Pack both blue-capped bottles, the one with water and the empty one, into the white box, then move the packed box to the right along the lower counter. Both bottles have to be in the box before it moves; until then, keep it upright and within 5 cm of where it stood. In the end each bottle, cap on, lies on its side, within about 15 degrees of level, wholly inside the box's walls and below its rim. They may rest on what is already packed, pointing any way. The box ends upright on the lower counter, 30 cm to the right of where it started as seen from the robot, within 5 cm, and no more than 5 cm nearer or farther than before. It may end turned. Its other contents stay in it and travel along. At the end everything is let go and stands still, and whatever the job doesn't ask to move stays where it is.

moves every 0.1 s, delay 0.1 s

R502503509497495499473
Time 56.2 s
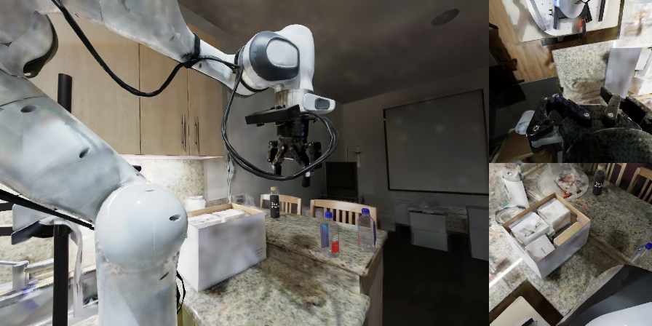C499 R528514358496599516445485582088e423448293

R504505518494490498474
R509509530488484496477
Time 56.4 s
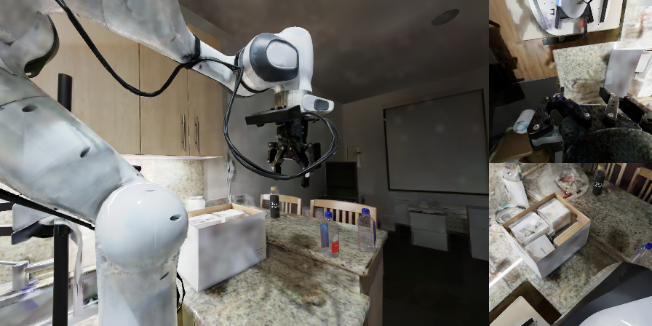C499 R528514360497599513441487579080e425447294

R511510534486480494487
R511510536484478494500
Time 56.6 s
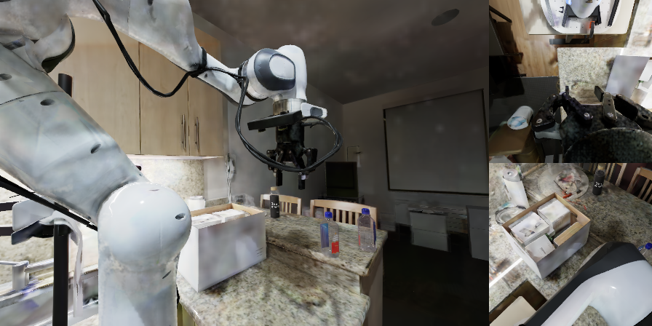C499 R530517366499600504430497571063e430444297

R511510535484477494500
R512509533484477494500
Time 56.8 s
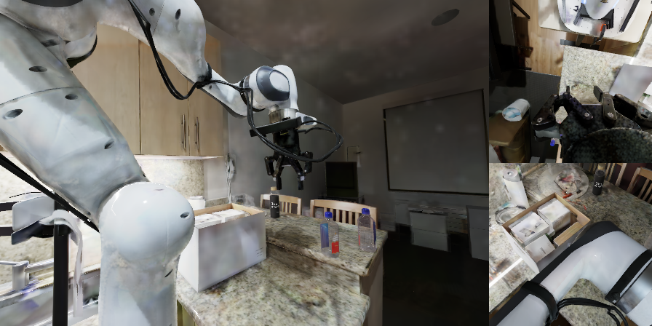C499 R532519374504600492419508558061e437440303

R512509532484477494500
R511508529484477494500
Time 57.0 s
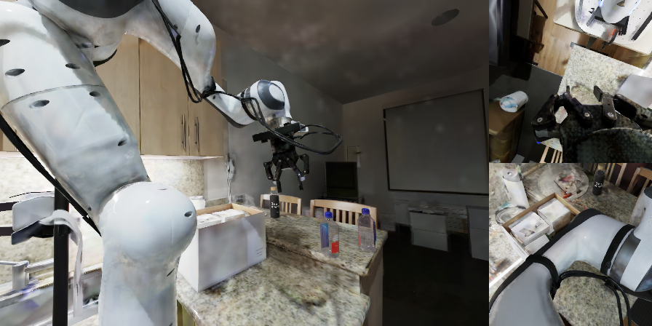C499 R535521381510598481410517541061e443438310

R511508530484477493500
R511508529484477493500
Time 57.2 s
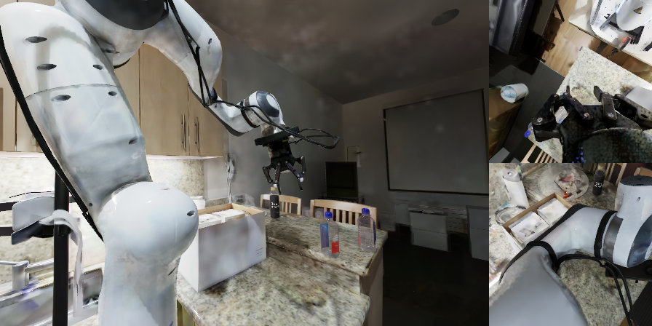C499 R537523387519594472406525521061e448437316

R511509529484477494500
R512509529484477494500
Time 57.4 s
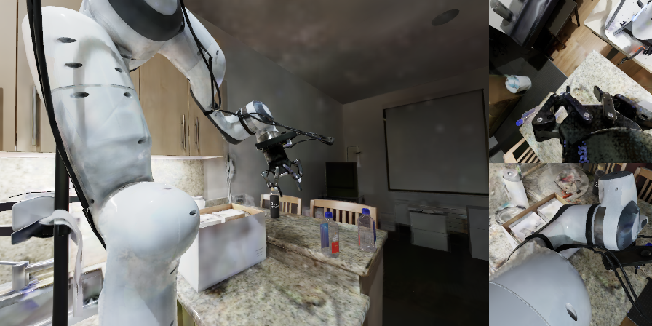C499 R539525394529589465405531501061e451436321

R513508529484477493500
R512508529484477493500
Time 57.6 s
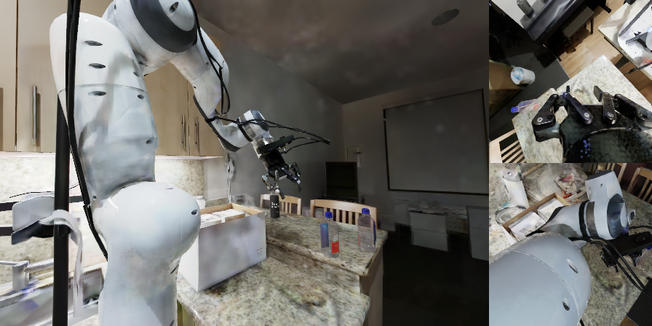C499 R541527400539583461408534480061e455437327

R512508529484476494500
R513509530484476494500
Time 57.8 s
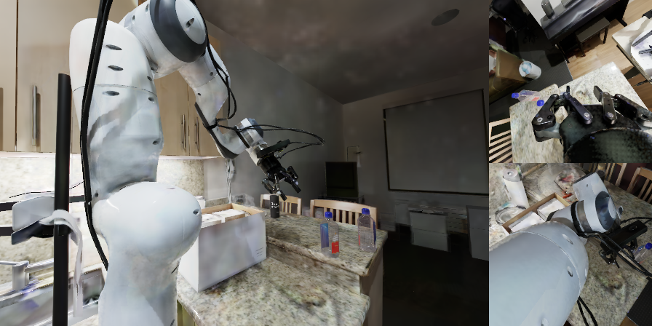C499 R544529406550576459415534459061e458437332

R513509530485477493500
R514510530485477493500
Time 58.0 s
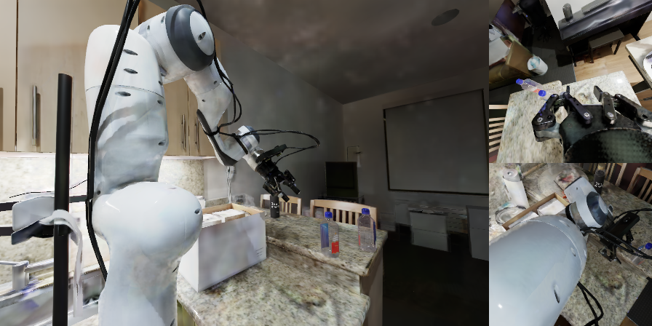C499 R546531412561569460426531441061e460438337

R515510531484476494500
R517512531484476494500
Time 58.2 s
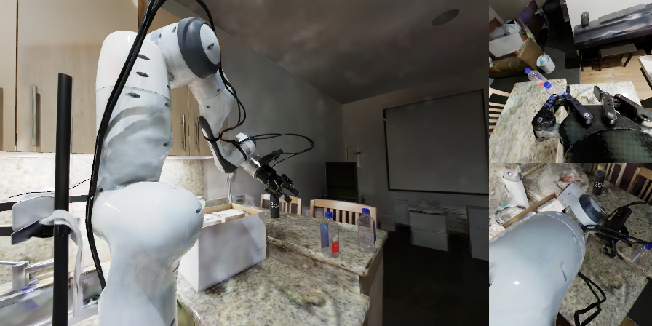C499 R549533419570561465439526425061e463439341

R518512532485477493500
R520513532485477494500
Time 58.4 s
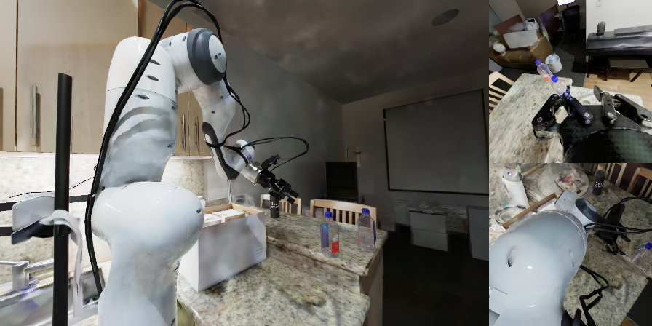C499 R553535425579554471455519413061e465441345

R522514533486478494500
R524513527489482495500
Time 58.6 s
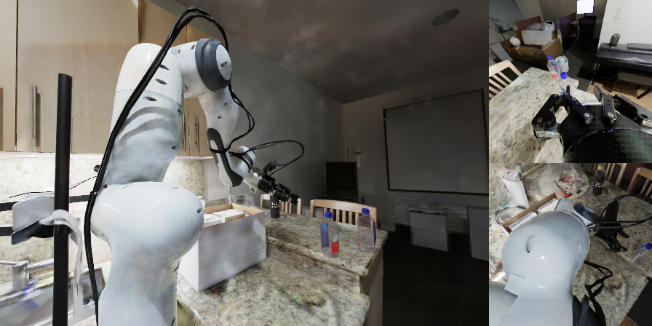C499 R556538432585548479471509405061e468443349

R524514521491485496500
R521511512495492498500
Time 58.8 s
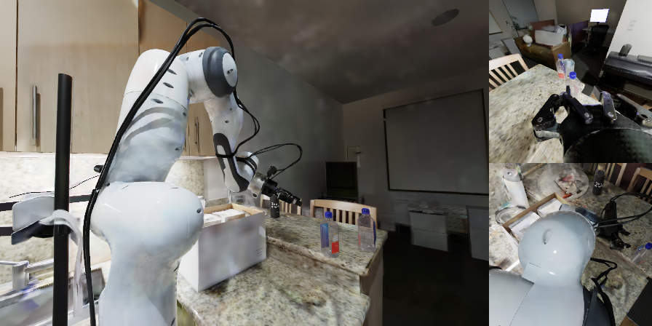C499 R561541437589543487484502401061e471445353

R519509506
R510504503
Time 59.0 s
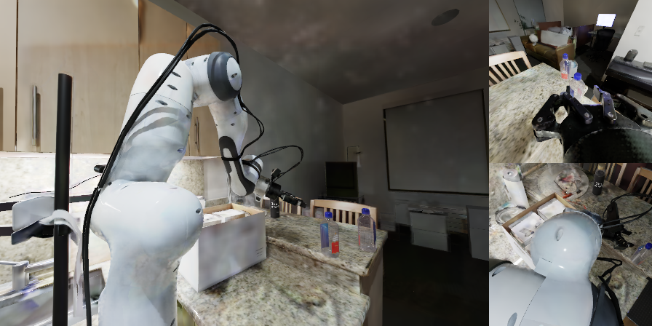C499 R566544439590542489488500401061e474446355

R503501502
hold
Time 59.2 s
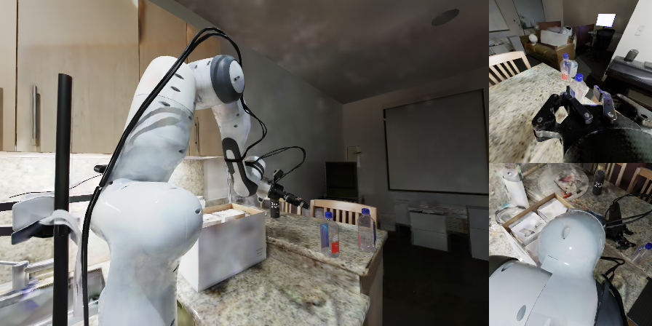C499 R568545440590542489488500401061e475447356

hold
hold
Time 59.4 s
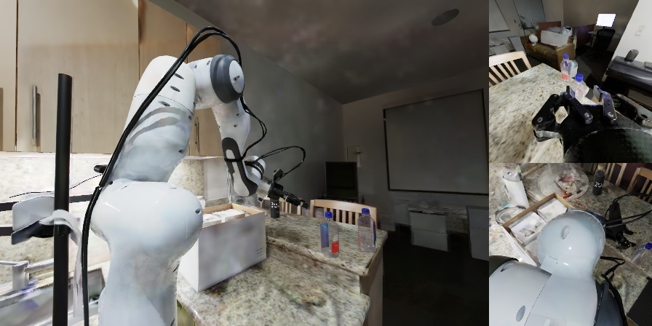C499 R567544440590542489488500401061e475447355

hold
R510505497
R520510494
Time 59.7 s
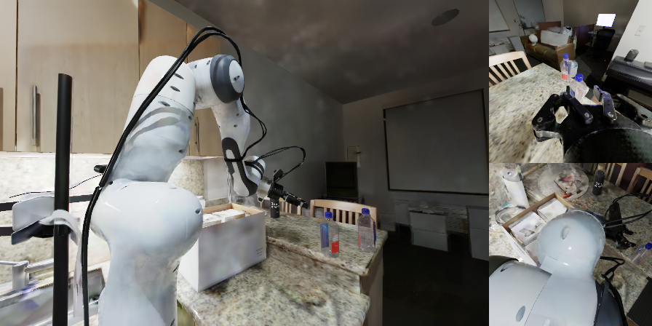C499 R568544439590542489488500401061e475447356

R529516493
R530516496
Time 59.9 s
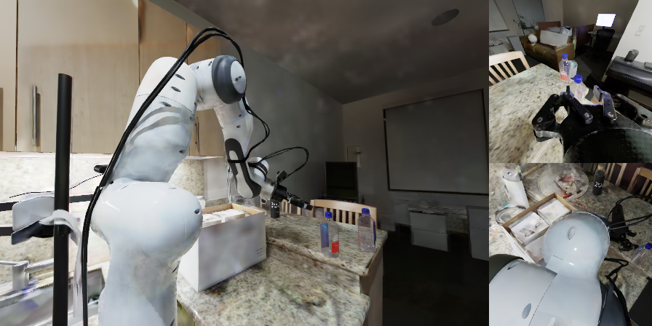C499 R573547437590542489488500401061e477448356

R527513498
R526512498
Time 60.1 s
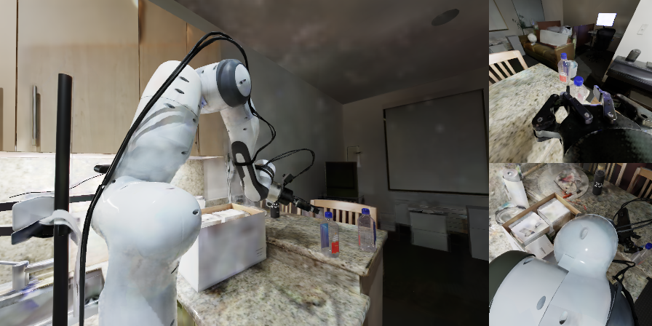C499 R578550436590542489488500401061e480450358

R524511498
R523511499
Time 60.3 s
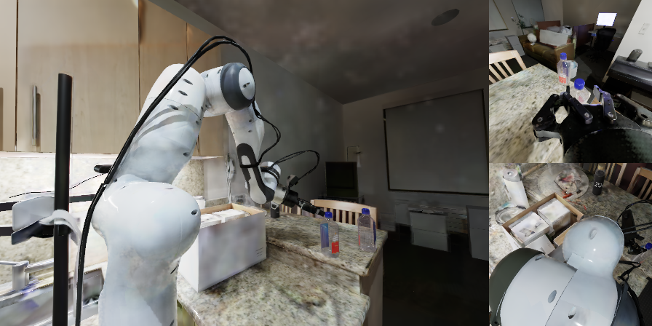C499 R584553435590542489488500401061e482451359

R519509500
R517508500
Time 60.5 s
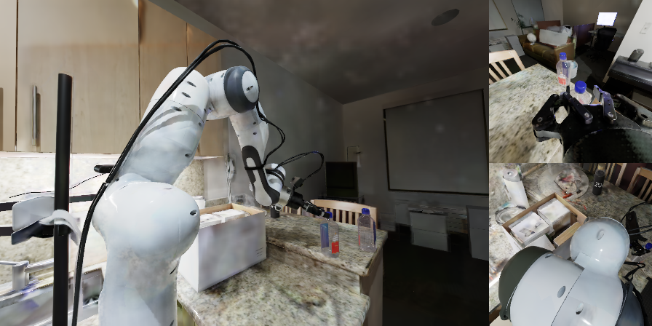C499 R588555435590542489488500401061e485453360

R510504501500500500460
R504502501500500500460
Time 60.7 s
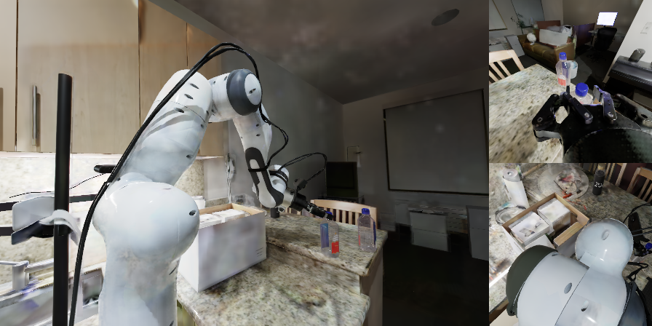C499 R591556435590542489488500401059e486454361

R500500501500500500460
R500500500500500500460
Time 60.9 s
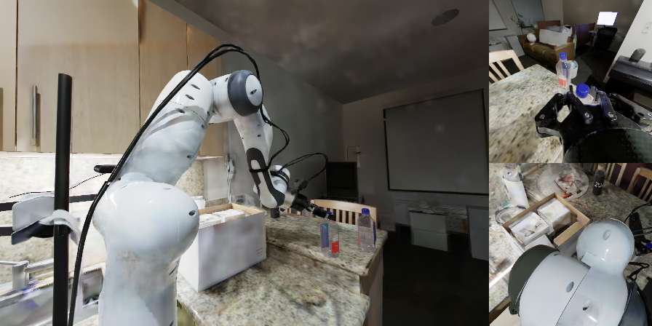C499 R591556435590542489488500401043e487455361

R501500500500500500462
R501500500500500500470
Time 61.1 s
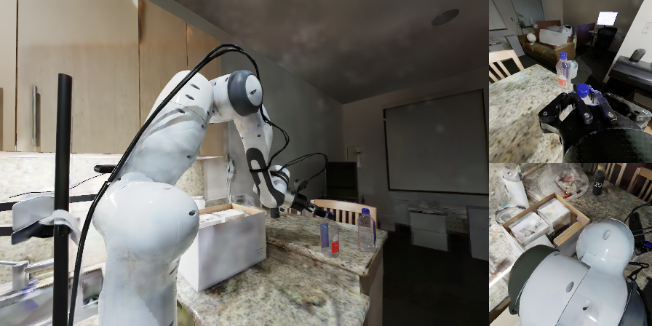C499 R591556435590542489488500401030e487455361

R501500500500500500471
R499488501500500500471
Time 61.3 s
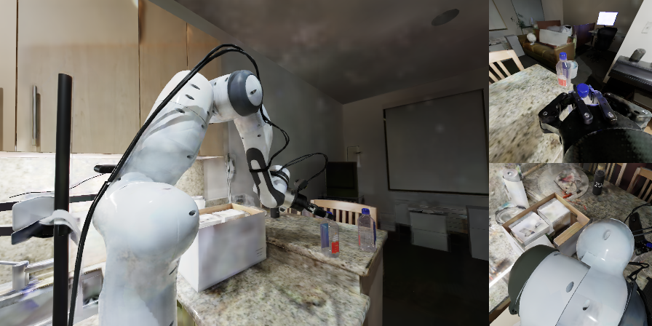C499 R591556435590542489488500401030e487455361

R497475501
R484459504505505500490
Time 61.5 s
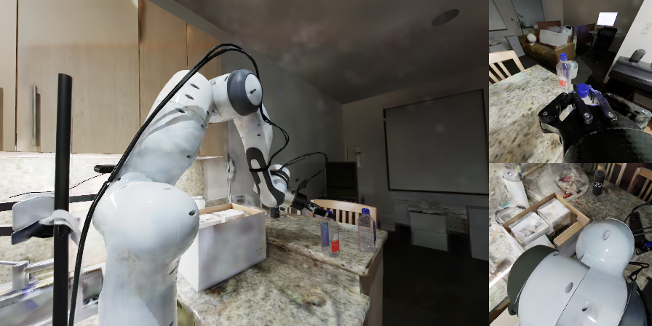C499 R592553435590542489488500401030e486454360

R472453506511510500490
R459461509516516500490
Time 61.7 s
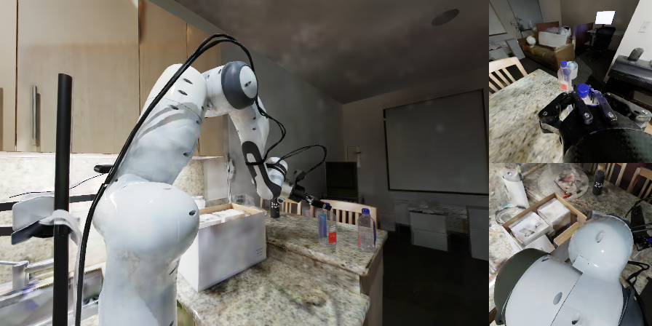C499 R588544436590543488484506402030e482450357

R455471510519519500490
R455484511520520500490
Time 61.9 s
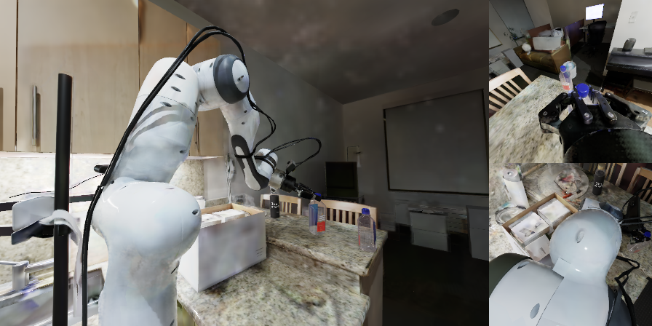C499 R579536439588544483472520406030e477448356

R456487512521520500490
R456492511521520500490
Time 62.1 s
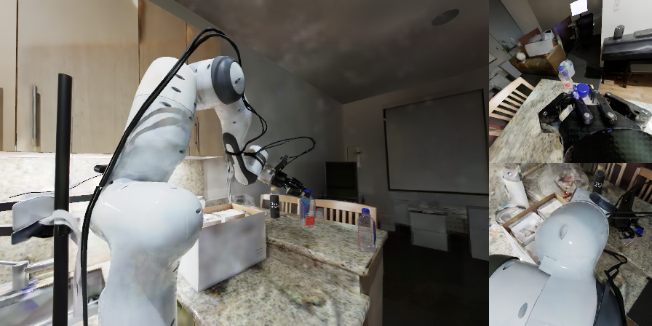C499 R570532442585547477458534416030e474447356

R457494510520520500490
R457498511520520500490
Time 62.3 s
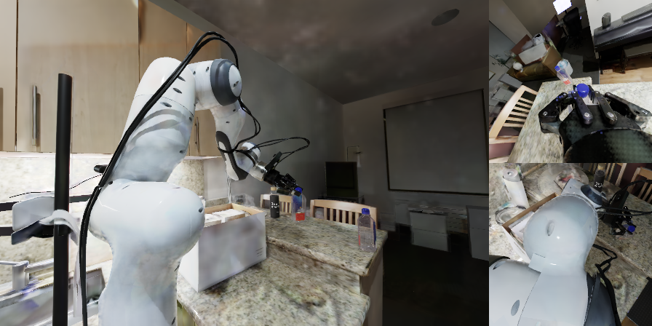C499 R560530444582551473447547429030e472447358

R458500512521520500490
R459501511521520499490
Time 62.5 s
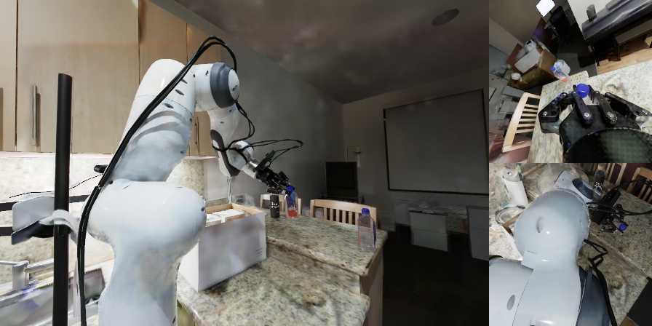C499 R551530447577555469438557446030e471448359

R459502511520520500490
R458504511521520500490
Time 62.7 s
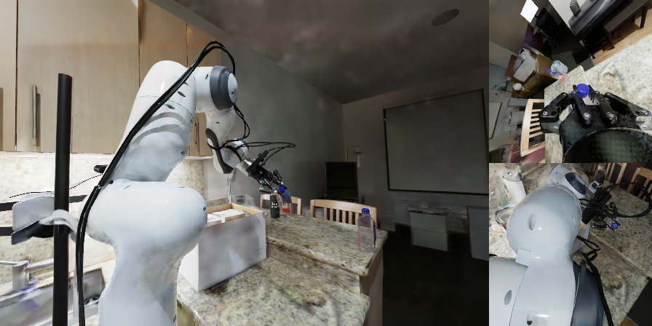C499 R543530449573560468432565466030e469448361

R459505512521520500490
R458506511520519500490
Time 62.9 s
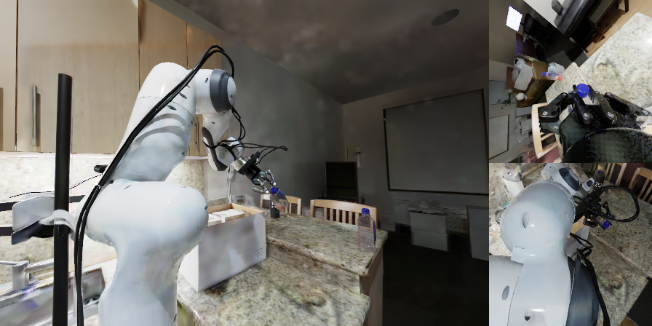C499 R534531452568565467429569488030e468449362

R457507511520520500490
R456509512521520500490
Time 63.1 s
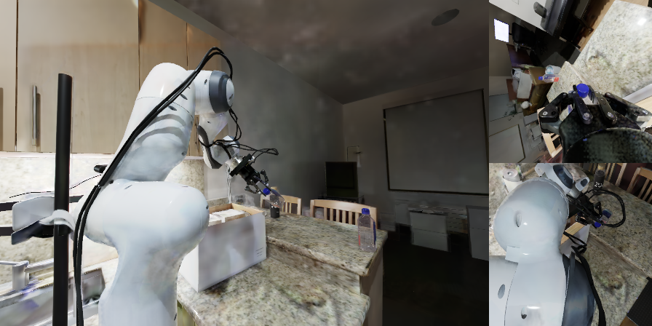C499 R525532454564570468429569509030e467449362

R455510512521520500490
R452512513521519499490
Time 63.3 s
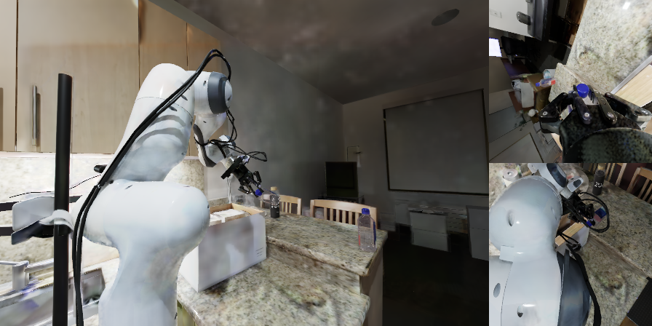C499 R515534457560575470432566531030e465449363

R450513513521519499490
R447517514518517500490
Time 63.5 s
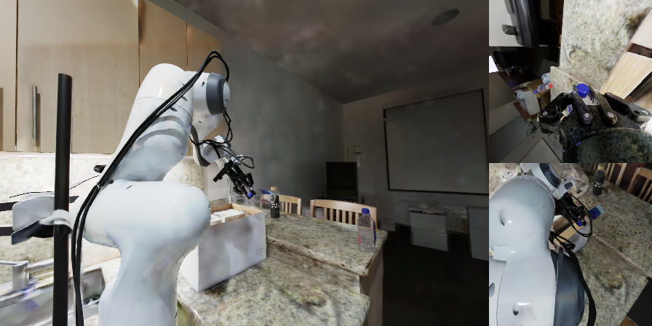C499 R505537461556579474439560551030e463449363

R448519514516515500490
R455519513508508500490
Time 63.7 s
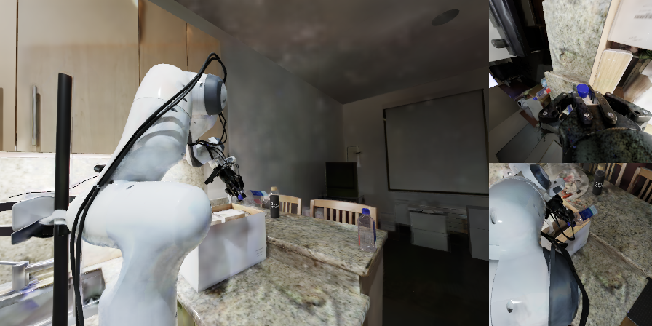C499 R494540464554582478446553566030e461449364

R461518511
R474513508
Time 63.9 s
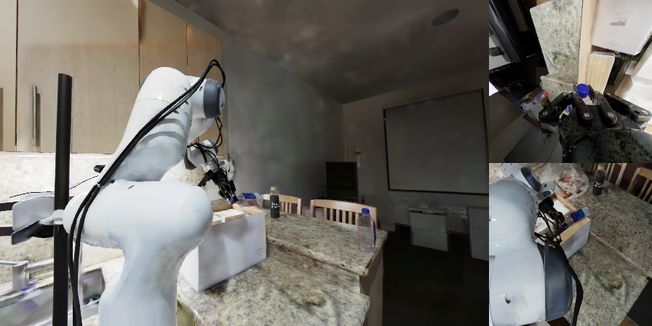C499 R484544466553583480449550570030e460450366

R481510507
R492504502
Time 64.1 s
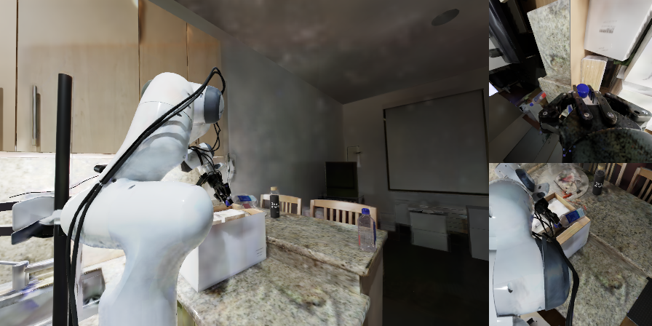C499 R479547468553583480449550570030e459452369

R498500501
R501498500
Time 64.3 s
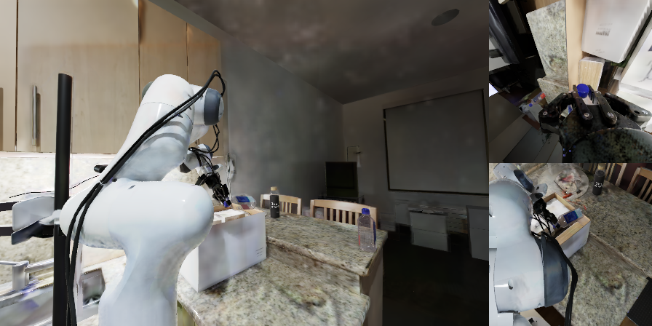C499 R478548469552583480449550570030e458453370

hold
hold
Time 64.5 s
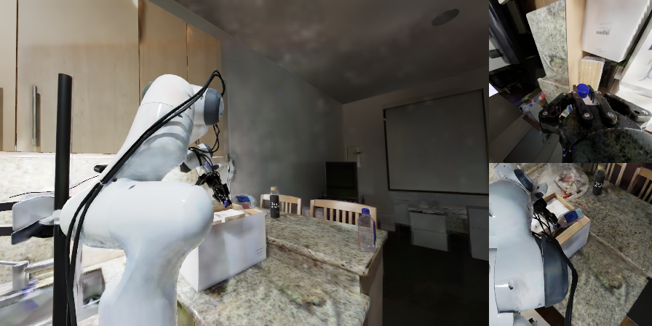C499 R478548469552583480449550570030e459453370

hold
R500510499
R500521499
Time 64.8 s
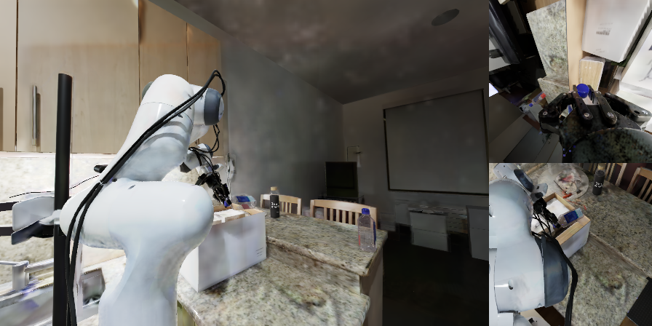C499 R478548468553583479449550570030e459453370

R501530501
R502530502501499500490
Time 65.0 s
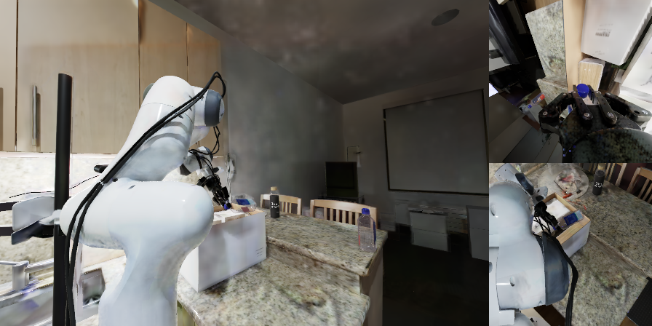C499 R478553468553582479449550570030e459454371

R503525501
R503523500
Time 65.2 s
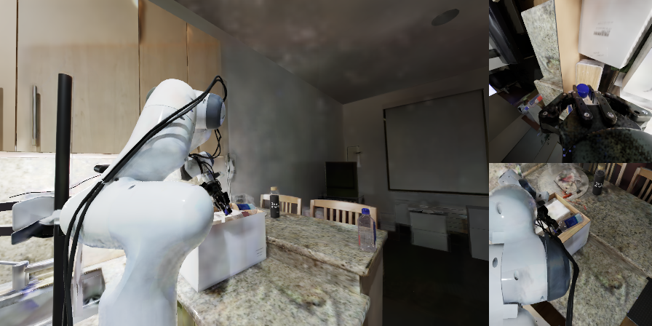C499 R478559468553583480448550569030e459455373

R504521501
R505520502
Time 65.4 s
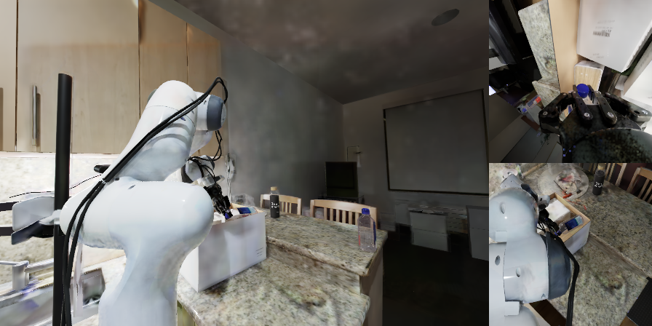C499 R479564468553583480448550569030e460456374

R506517502
R507516502
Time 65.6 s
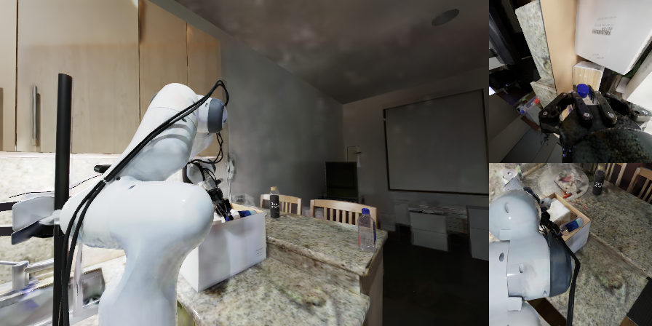C499 R480568468553583480448550569030e460458376

R508513503
R510511503
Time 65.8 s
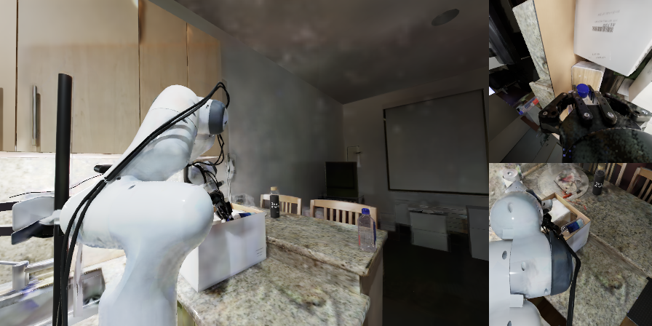C499 R481571468553583480448550569030e461459377

R506505502
R502501501
